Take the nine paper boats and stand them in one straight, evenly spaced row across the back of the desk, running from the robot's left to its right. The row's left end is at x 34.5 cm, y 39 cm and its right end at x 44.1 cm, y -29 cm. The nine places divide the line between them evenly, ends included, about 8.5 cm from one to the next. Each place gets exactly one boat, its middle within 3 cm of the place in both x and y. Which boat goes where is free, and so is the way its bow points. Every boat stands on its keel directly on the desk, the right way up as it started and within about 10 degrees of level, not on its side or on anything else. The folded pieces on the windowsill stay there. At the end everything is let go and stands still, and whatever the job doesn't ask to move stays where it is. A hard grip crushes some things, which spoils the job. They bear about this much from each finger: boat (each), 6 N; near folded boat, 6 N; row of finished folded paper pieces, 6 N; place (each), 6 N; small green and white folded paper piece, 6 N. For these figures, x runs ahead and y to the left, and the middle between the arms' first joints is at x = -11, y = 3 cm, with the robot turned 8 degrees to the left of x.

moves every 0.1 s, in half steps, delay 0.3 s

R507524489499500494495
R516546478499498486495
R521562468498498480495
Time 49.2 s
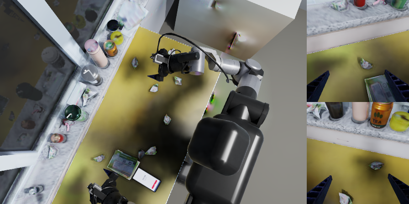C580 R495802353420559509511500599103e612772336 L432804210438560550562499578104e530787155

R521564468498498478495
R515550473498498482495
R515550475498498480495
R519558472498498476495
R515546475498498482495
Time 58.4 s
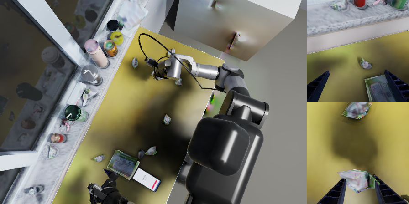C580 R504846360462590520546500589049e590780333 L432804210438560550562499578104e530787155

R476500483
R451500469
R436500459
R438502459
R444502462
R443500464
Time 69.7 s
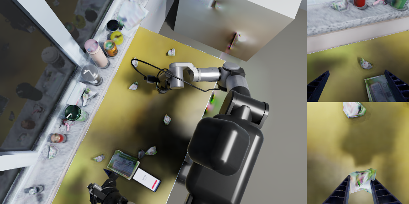C580 R506846337466594505513500599036e591780334 L432804210438560550562499578104e530787155

R454500481
R442502478
R427498470500498502500
R453500483
R453500483
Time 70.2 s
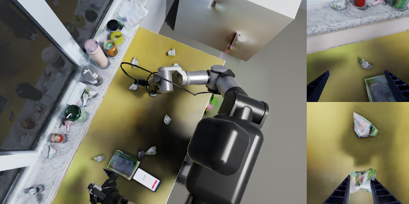C580 R490846330465594504512500599036e576781330 L432804210438560550562499578104e530787155

R442500480
R427496470
R451498483
R453506483
R444514480
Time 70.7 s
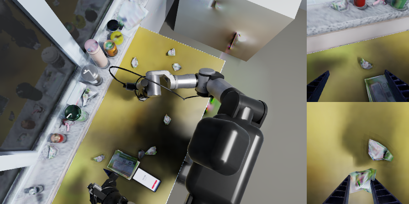C580 R477846325465594504512500599036e563780326 L432804210438560550562499578104e530787155

R433514471
R450534481
R469556489
R490554497
R498538500
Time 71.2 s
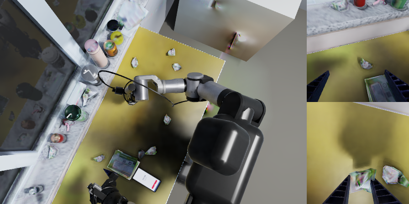C580 R463850320464593504512501599036e551777319 L432804210438560550562499578104e530787155

R498518500500498500514
R498504498500498500513
R496498498500498500508
R496498498
hold
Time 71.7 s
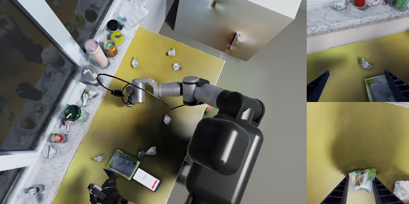C580 R462858320465594504512501599048e547776315 L432804210438560550562499578104e530787155

hold
R506476499
R514456497
R524438500e528500539
R528428497e530496541
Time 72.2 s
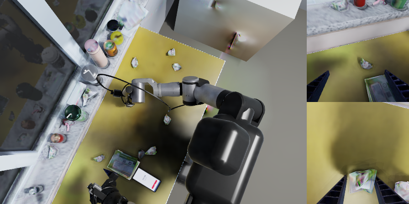C580 R463855319465594503511500599049e548776317 L432804210438560550562499578104e530787155

R516456500
R504488498
R506504503
R504504502
R504502502
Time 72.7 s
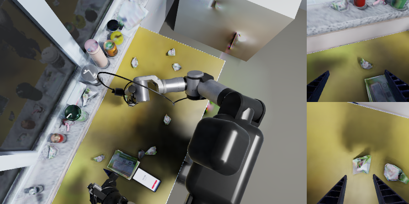C580 R466844319465593503511501599049e552776322 L432804210438560550562499578104e530787155

R504502502
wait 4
R505498527504514504505
R511498553507528509505
R514498562507532511500
R510496555507532511500
R511496553507532511500
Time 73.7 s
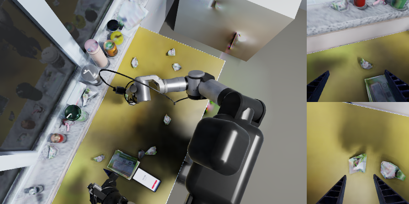C580 R468844324463592510521498598053e554777323 L432804210438560550562499578104e530787155

R509496551507532511500
R511498551507532511500
R509498547507532511500
R509498545507534511500
R508498543507532511500
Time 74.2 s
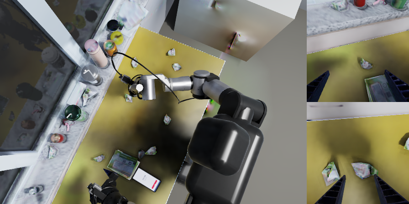C580 R471843339460587527550496586054e560780324 L432804210438560550562499578104e530787155

R509498547507532511500
R511500549507534511500
R511500547507532509500
R510500541505526507500
R507498531503520506500
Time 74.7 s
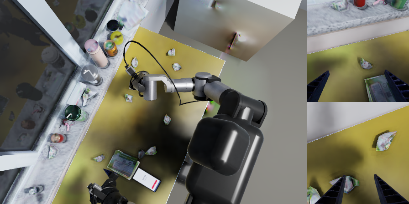C580 R474843352463581546575497566054e562782322 L432804210438560550562499578104e530787155

R501496526503514506500
R500496522504512504500
R502496520502510504500
R499496514502508504500
R501498514502506502500
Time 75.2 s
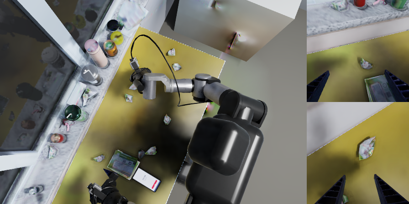C580 R477843361469577555586498551054e562783321 L432804210438560550562499578104e530787155

R501498512502506502500
R497496512502506504500
R497496512502506502500
R497496508
R496496504
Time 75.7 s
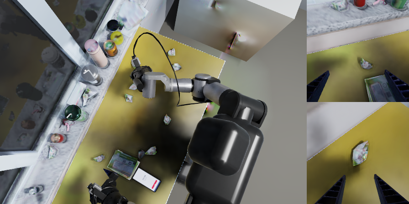C580 R478843364470576558589500546054e561782321 L432804210438560550562499578104e530787155

R498498502
R496496500
R496496500
R496496500
R496496500
R496498500
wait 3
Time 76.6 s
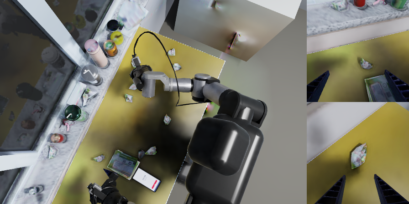C580 R477842366471576559590500544054e561782321 L432804210438560550562499578104e530787155

hold
R496518522500492502505
R491536545500482502505
R496552556500486498500
R491558549500494498500
R491534527
R494528517
R486534521
